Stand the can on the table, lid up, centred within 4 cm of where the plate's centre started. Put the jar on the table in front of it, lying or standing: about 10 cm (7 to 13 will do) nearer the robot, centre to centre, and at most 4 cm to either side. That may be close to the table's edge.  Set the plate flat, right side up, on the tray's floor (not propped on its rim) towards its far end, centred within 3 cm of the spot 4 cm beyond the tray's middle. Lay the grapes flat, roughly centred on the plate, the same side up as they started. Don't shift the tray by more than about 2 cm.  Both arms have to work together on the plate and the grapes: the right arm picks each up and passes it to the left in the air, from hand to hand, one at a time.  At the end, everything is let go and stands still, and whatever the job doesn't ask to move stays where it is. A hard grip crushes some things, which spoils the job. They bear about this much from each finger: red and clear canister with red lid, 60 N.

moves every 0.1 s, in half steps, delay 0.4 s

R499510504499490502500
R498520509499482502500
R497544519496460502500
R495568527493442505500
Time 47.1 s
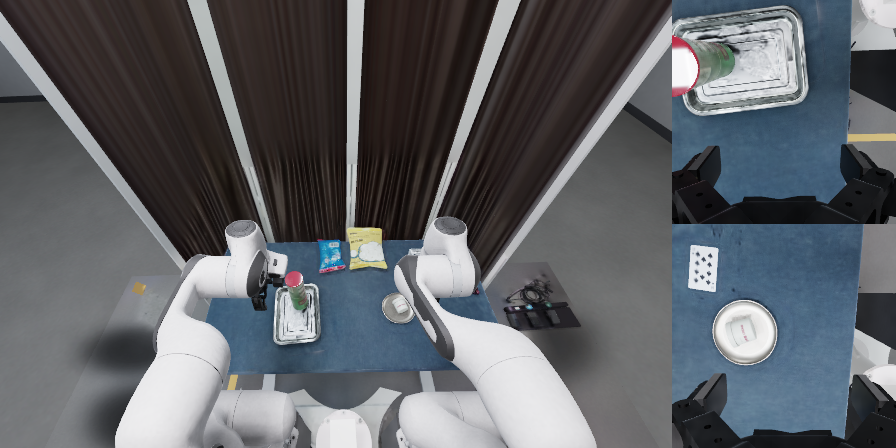C548 R565710361502600502504502400085e565626241 L439711359497600499498499400085e441626241

R494594537490422505500
R494612543488410505500
R493622547486402504500
R495624549485398502500
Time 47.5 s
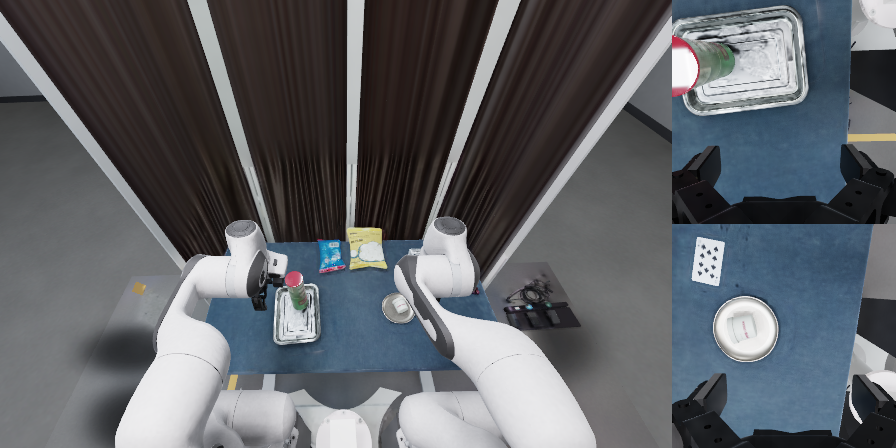C548 R564712362501600502518502402085e566625244 L439711359497600499498499400085e441626241

R493624550485398502500
R495620554486396504500
R495616557486396504500
R498616560486396504500
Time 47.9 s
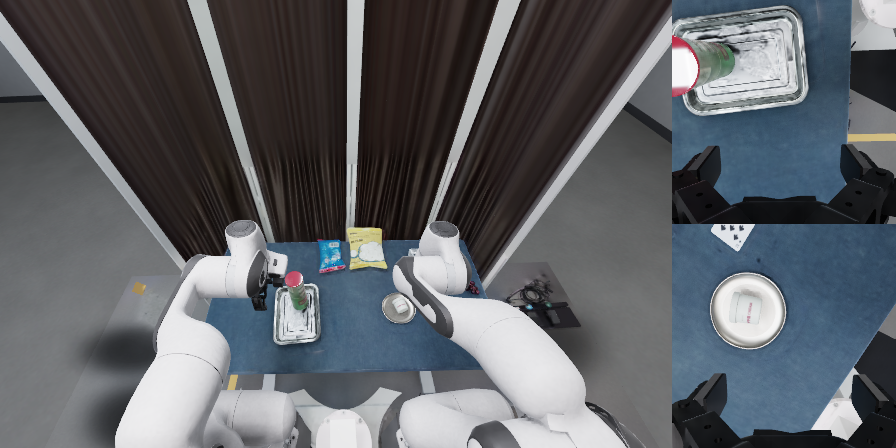C548 R563727368498600497560498420085e570621258 L439711359497600499498499400085e441626241

R498618560487396502500
R495620560486398504500
R495614557486404504500
R495608554486412504500
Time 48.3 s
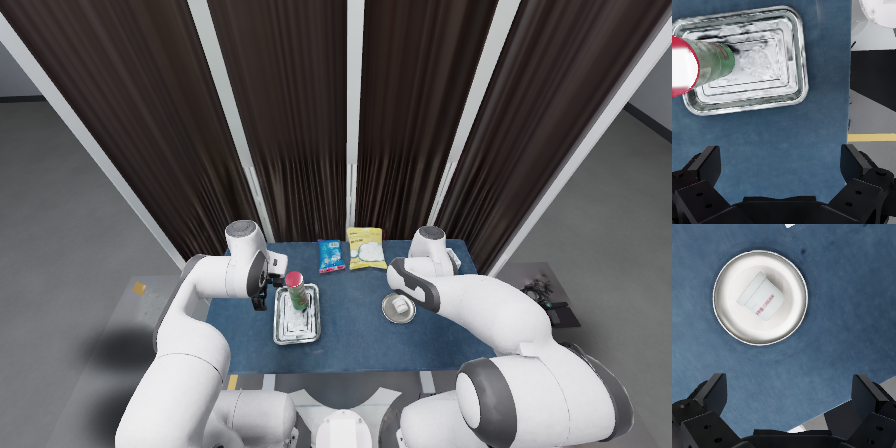C548 R561743373499600491592497461085e569619277 L439711359497600499498499400085e441626241

R494586546489430504500
R495568539492448503500
R495544527495468503500
R494526519497482503500
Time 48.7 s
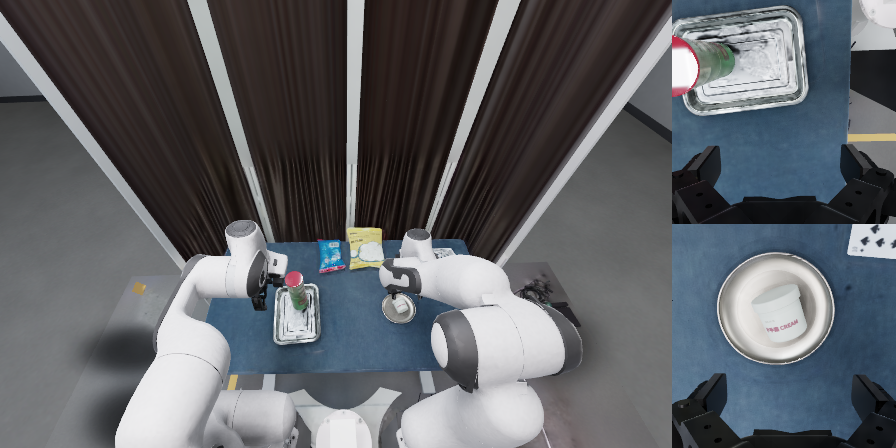C548 R561758380504599486600497509085e564621295 L439711359497600499498499400085e441626241

R494516510500490503500
R493510508500494503500
R493510505
R492510503
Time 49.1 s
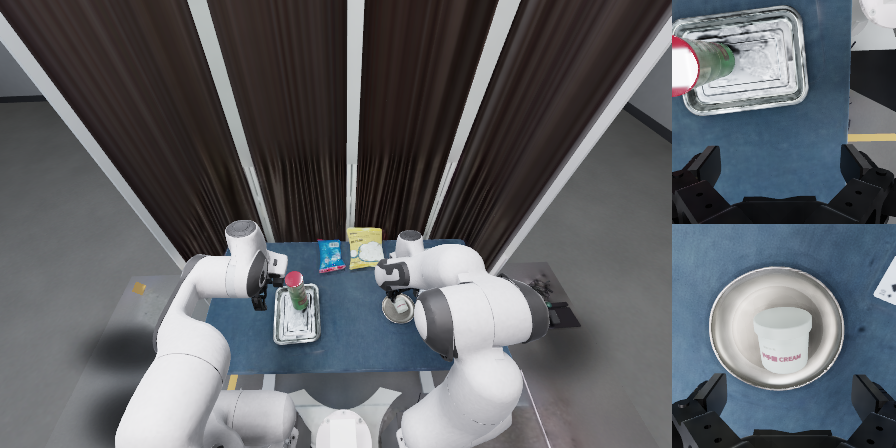C548 R561765384507598484596498530085e561624305 L439711359497600499498499400085e441626241

R495510503
R496508502
R497506503
hold
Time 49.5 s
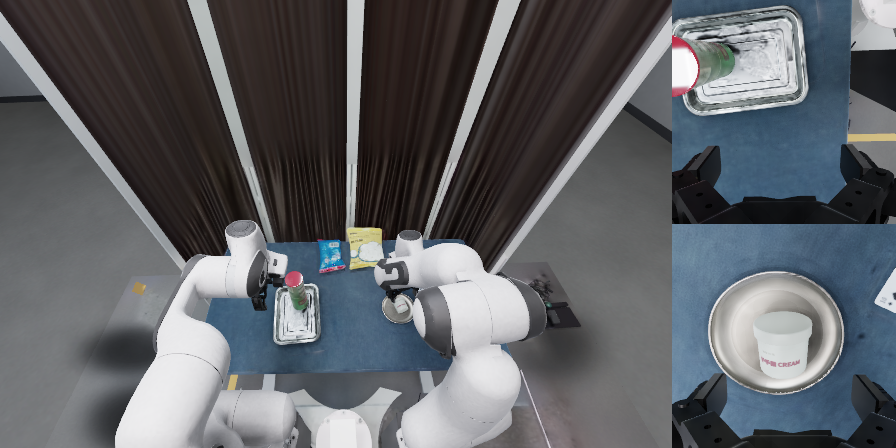C548 R561765384506599484595499531085e561624306 L439711359497600499498499400085e441626241

hold
hold
hold
hold
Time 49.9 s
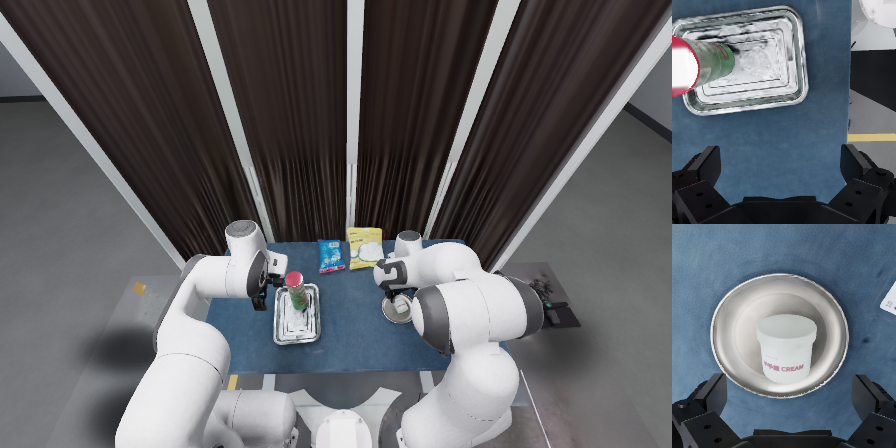C548 R560766384506599484595500532085e560625307 L439711359497600499498499400085e441626241

hold
R500512497500500500494
R498524496500500500494
R498544496500498500490
R498560493500498500494
R501568493
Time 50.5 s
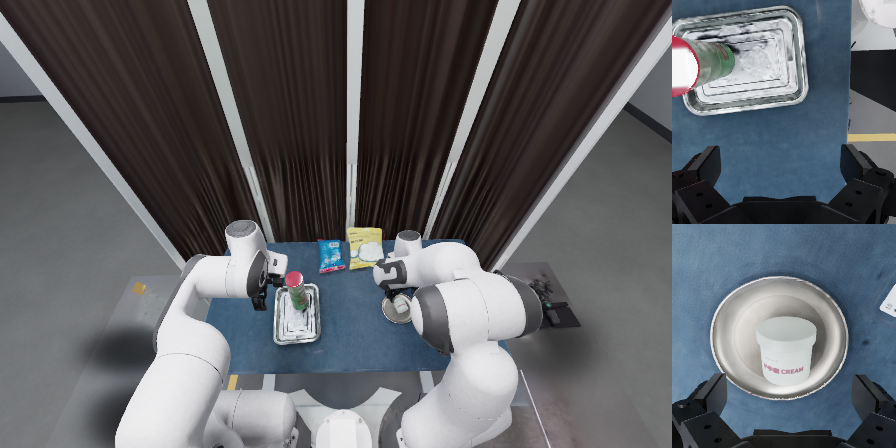C548 R560767385506599484595499532083e560625308 L439711359497600499498499400085e441626241

R501568493
R502560494
R504552495
R504532498
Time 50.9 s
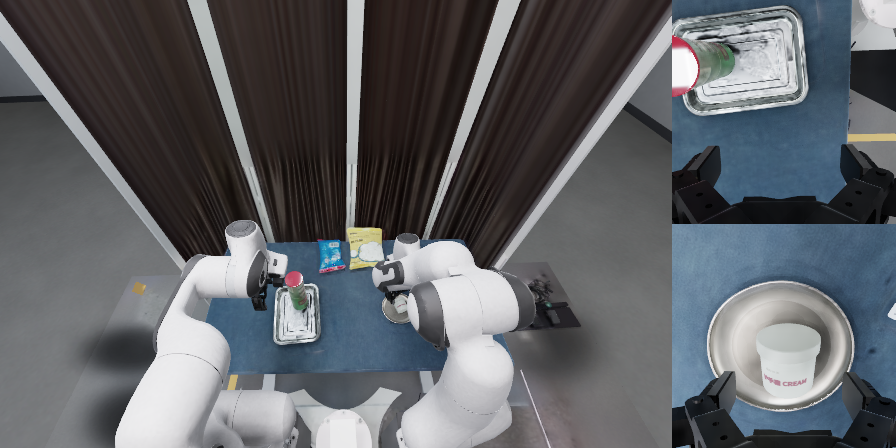C548 R559773385506599484595499533073e559627312 L439711359497600499498499400085e441626241

R504516501
R504506501500500500460
R503500503500500500460
R503500503500500500460
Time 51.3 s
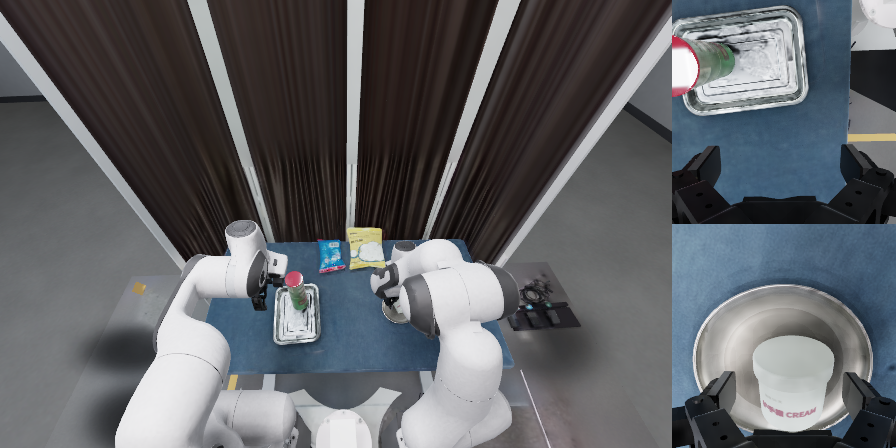C548 R559781384507598484594499533073e557630317 L439711359497600499498499400085e441626241

R504500501500500500460
R504500501499500502460
R504500501499500502460
R504482498500500500460
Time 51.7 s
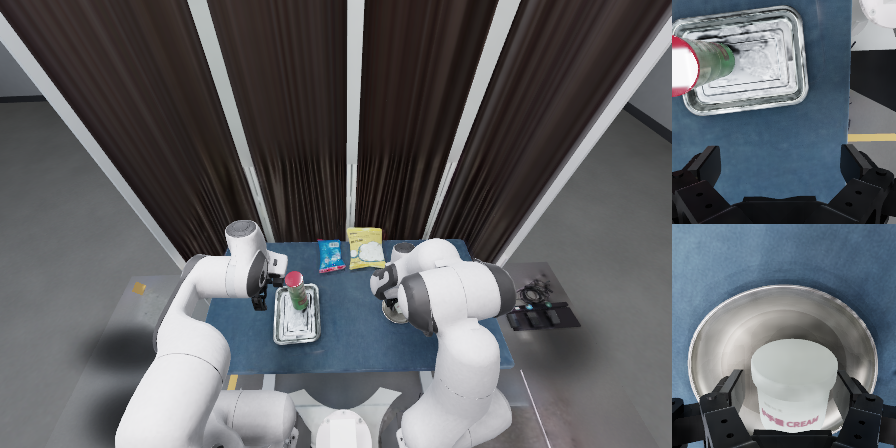C548 R559782384507598484594499533052e557631319 L439711359497600499498499400085e441626241

R503462500500500500460
R500444497
R500426494
R502434491
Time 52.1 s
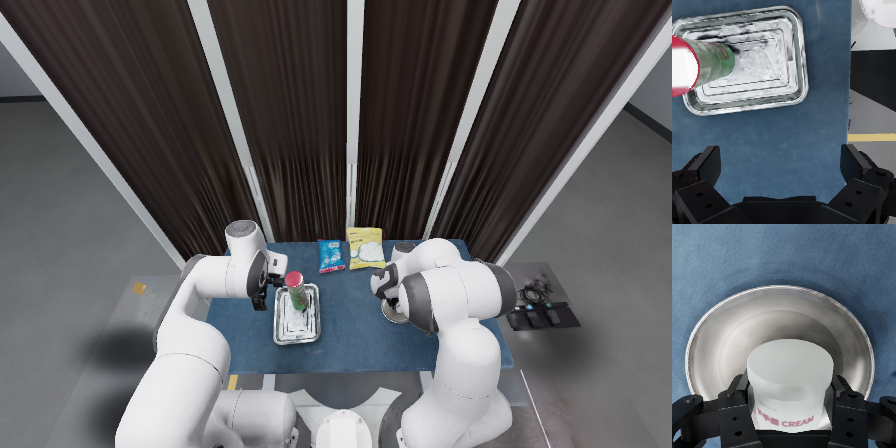C548 R560782384506599484594500533044e557631318 L439711359497600499498499400085e441626241

R502448489
R505466486
R507480483
R507486483
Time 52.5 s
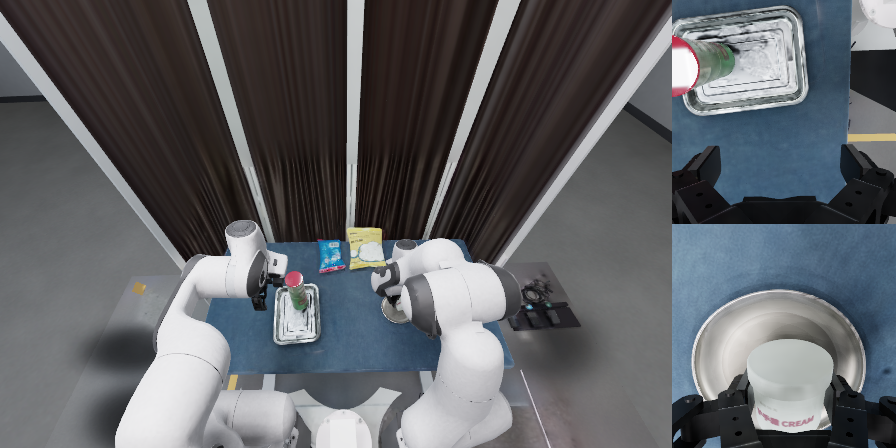C548 R559776386505599485594500533044e558629316 L439711359497600499498499400085e441626241

R507486483
R506486484
R503486487
R502490491
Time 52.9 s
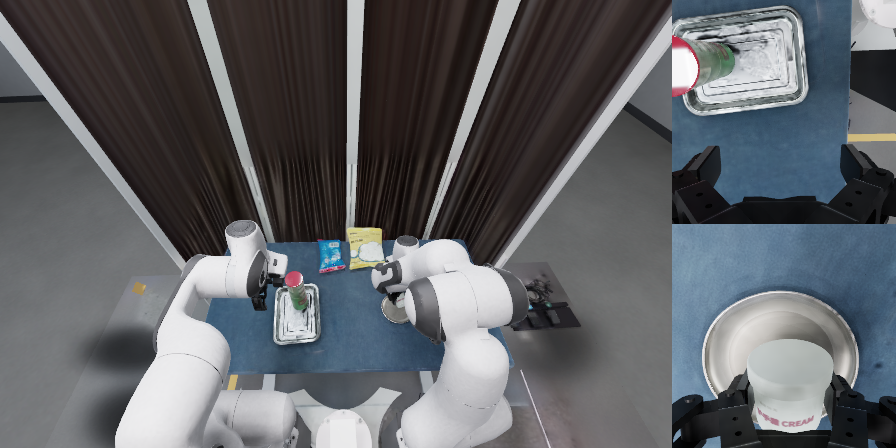C548 R559774386505599485594500533044e559628313 L439711359497600499498499400085e441626241

R498494496
hold
R497502500
R497504500
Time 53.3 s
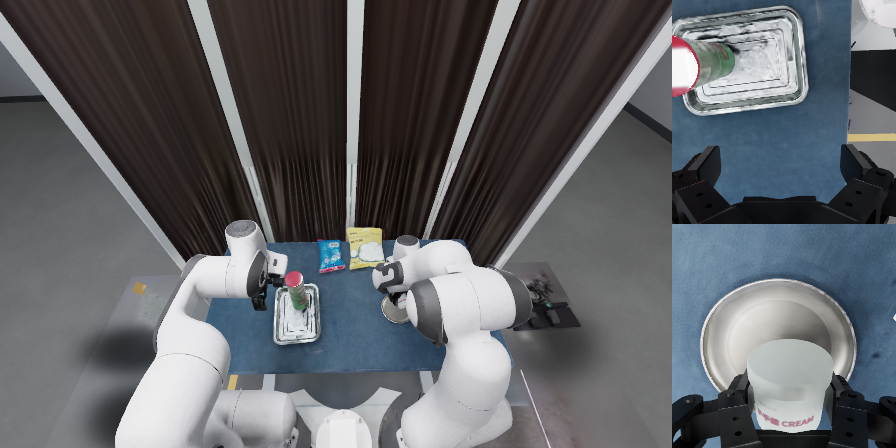C548 R560772384506599484594500534044e559627312 L439711359497600499498499400085e441626241

R496504502
R497504503
R497504503
R500504503
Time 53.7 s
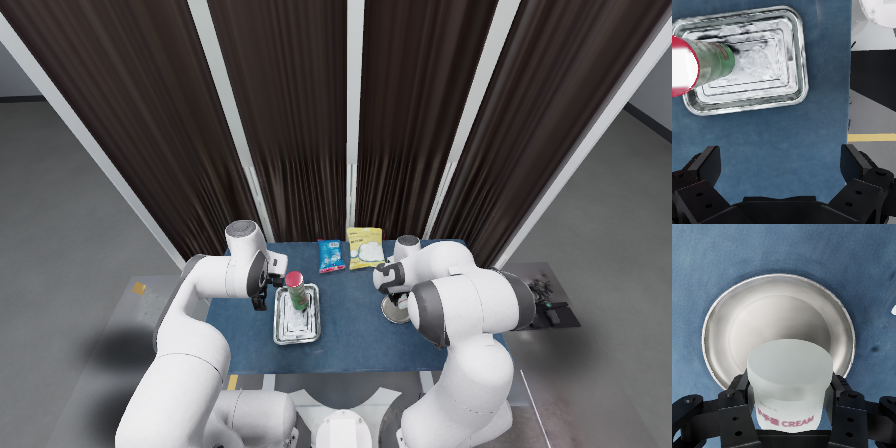C548 R560772384506599484594500533044e560626311 L439711359497600499498499400085e441626241

R502504504
R502504504
R500504503
R500504503
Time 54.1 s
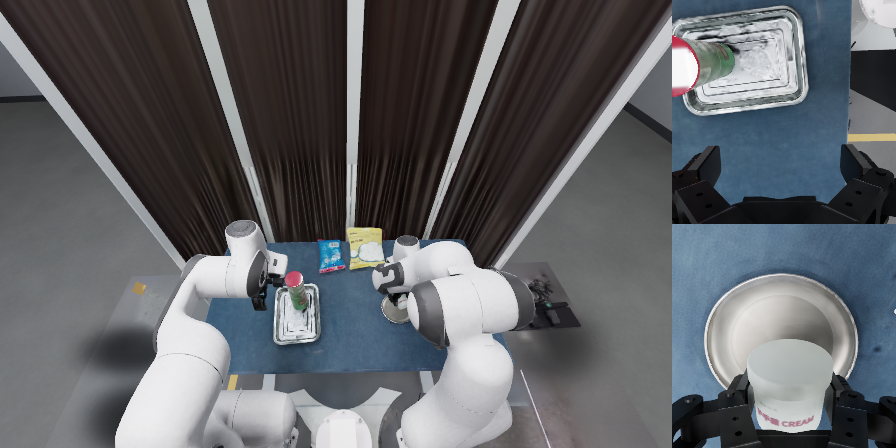C548 R559772384506599484594500533044e559626311 L439711359497600499498499400085e441626241

R500504503
R499504486500510500490
R498504469500520500490
R495506427500542500490
R491504389502560501490
R489502370503566503490
R487496366506568505490
R487508390507550504490
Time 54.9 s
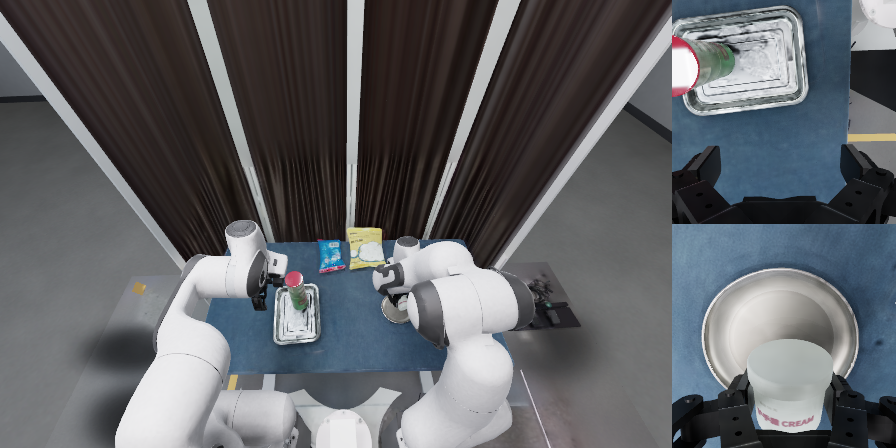C548 R560773380506598482597498525044e560626310 L439711359497600499498499400085e441626241

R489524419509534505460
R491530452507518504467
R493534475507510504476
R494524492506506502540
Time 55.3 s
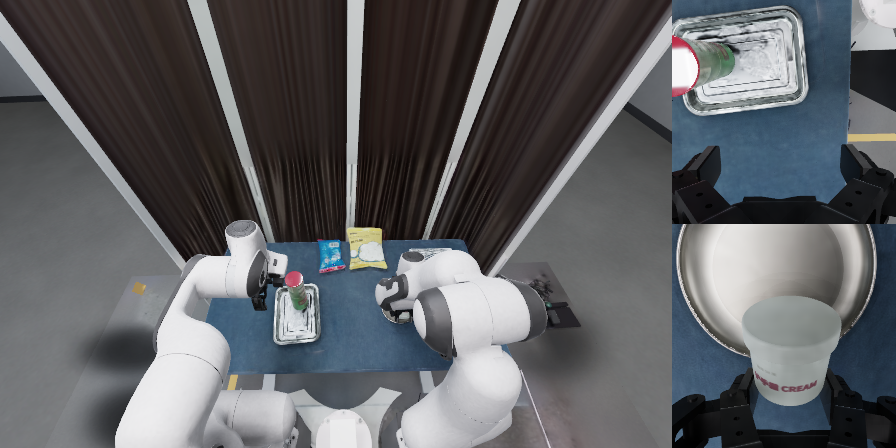C548 R560776363501598479600497494033e561624305 L439711359497600499498499400085e441626241

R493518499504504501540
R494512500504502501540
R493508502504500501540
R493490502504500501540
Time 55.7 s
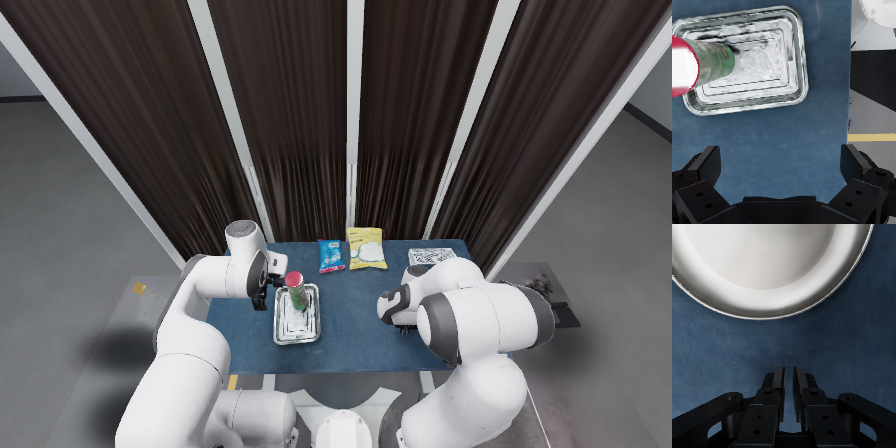C548 R559780356499598481599499486004e562623303 L439711359497600499498499400085e441626241

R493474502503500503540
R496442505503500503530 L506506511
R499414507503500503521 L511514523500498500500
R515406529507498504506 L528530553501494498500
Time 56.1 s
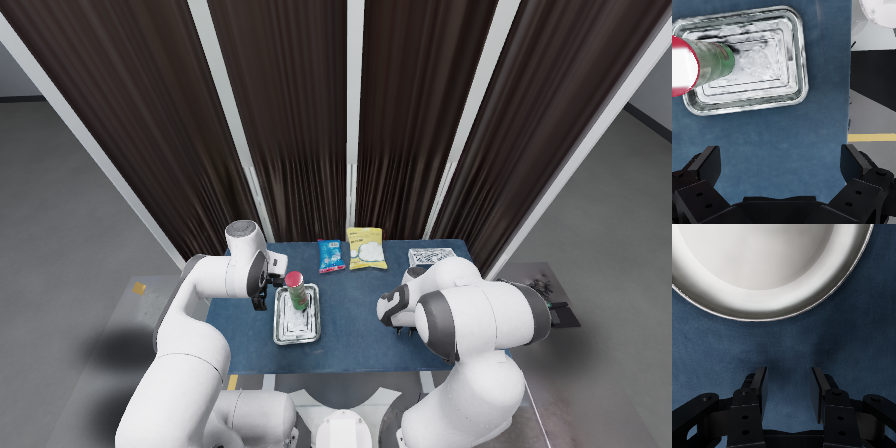C548 R559781356499598481599498486039e561623303 L439711359497600499498499400085e441626241

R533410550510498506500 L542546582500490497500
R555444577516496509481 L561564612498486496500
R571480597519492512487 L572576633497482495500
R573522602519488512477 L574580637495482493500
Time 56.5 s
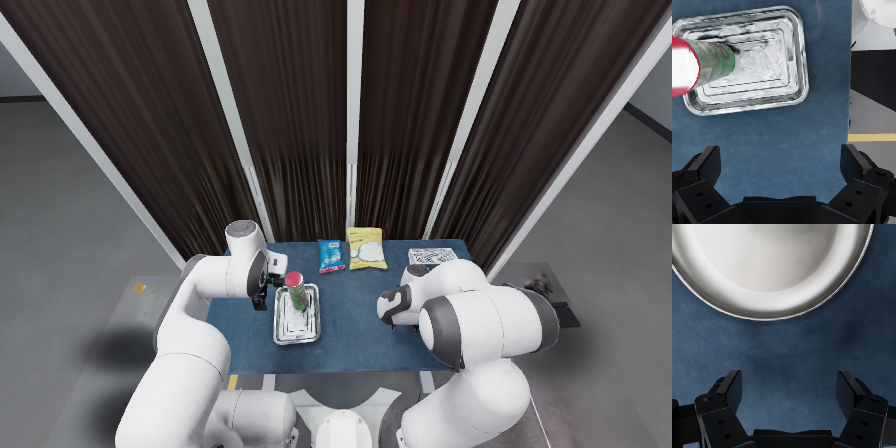C548 R558774359499599483599499487069e563622299 L440712361497600500499500400085e441625244

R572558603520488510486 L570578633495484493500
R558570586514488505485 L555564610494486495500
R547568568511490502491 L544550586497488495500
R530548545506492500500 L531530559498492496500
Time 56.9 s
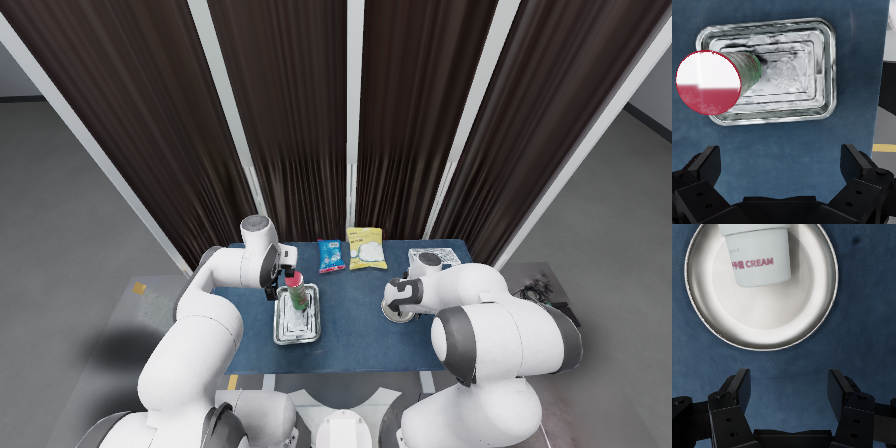C548 R565767371493600494599506488050e565621296 L447719375498600502505502400085e442621259

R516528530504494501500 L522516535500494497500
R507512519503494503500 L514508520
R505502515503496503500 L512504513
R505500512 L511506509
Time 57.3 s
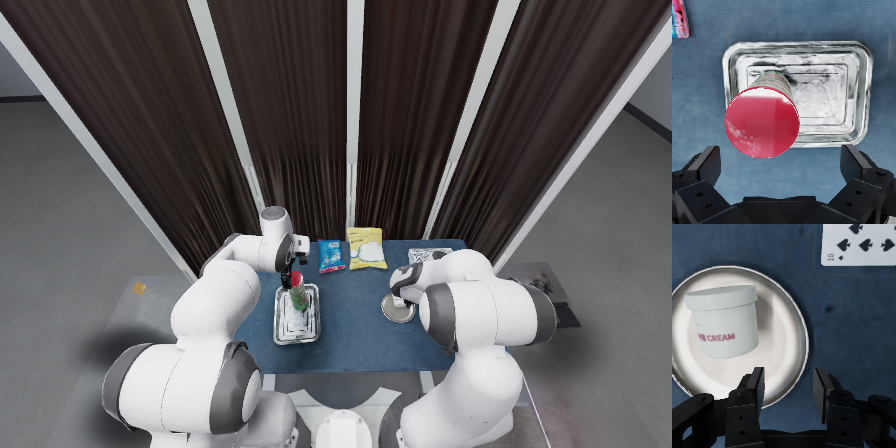C548 R572775381491600500599509492035e564625307 L453727388499600499510499400085e442618276

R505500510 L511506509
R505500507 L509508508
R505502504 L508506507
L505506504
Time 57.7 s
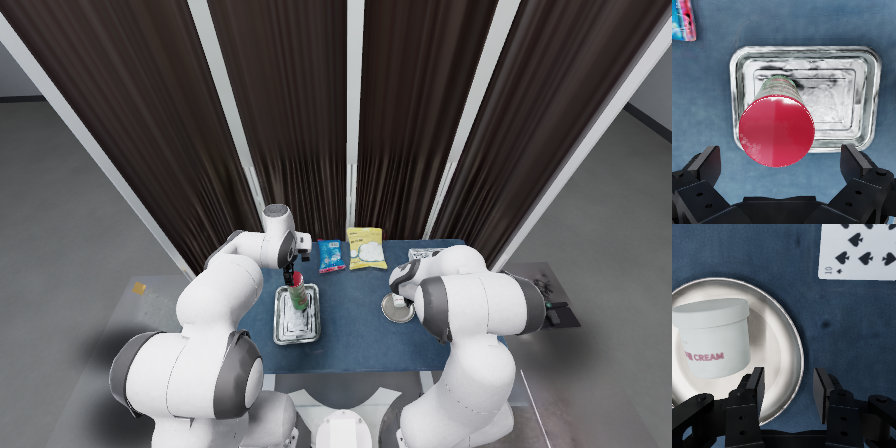C548 R573777382491600500599509493035e563626311 L454727389499600499511499401085e442618280

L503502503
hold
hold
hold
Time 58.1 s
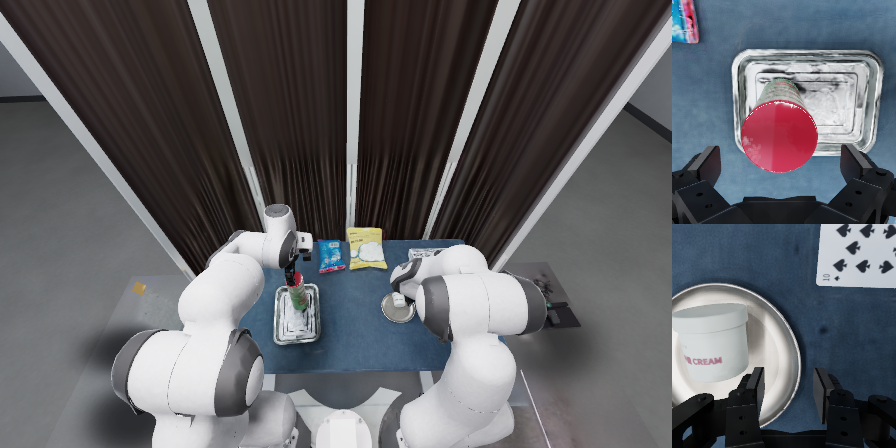C548 R573777383490599500599510494035e564626311 L455728390499600499511499401085e443619281

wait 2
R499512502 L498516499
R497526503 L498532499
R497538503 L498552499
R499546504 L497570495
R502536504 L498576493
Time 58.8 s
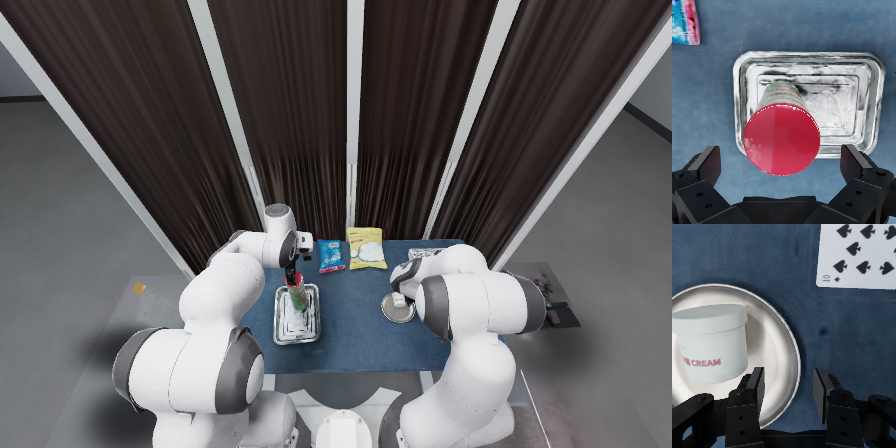C548 R573777383490599501599510494035e564627313 L455728391500600500512500401085e443619282

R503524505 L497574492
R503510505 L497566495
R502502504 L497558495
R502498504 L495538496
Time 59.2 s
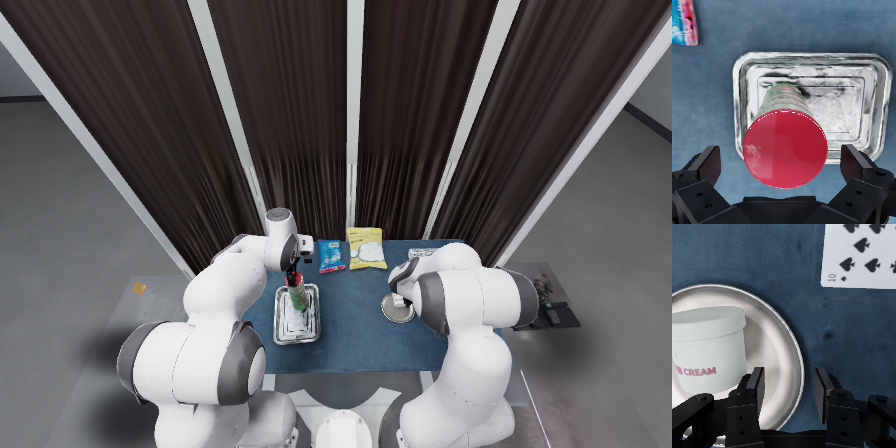C548 R573782383490599501599510494035e563629316 L455736391500600500512500401085e443619286

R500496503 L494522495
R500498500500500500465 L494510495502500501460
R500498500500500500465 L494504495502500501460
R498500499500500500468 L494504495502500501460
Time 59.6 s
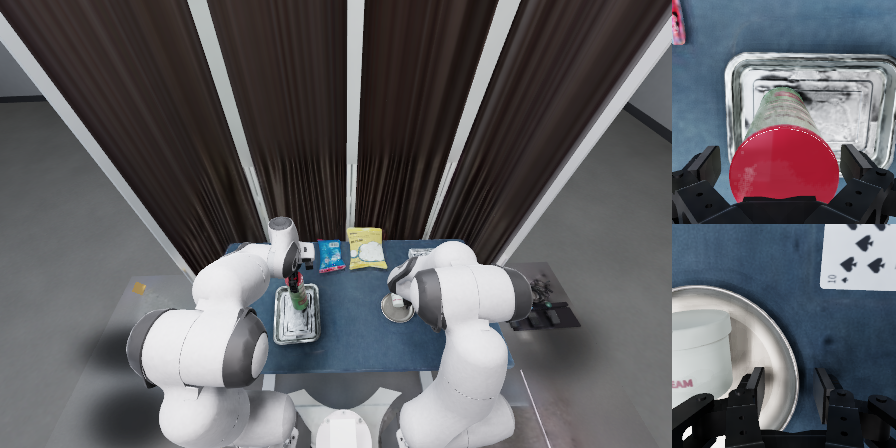C548 R573784384490600500599510494035e563630318 L456744391501600499512499401085e443620290

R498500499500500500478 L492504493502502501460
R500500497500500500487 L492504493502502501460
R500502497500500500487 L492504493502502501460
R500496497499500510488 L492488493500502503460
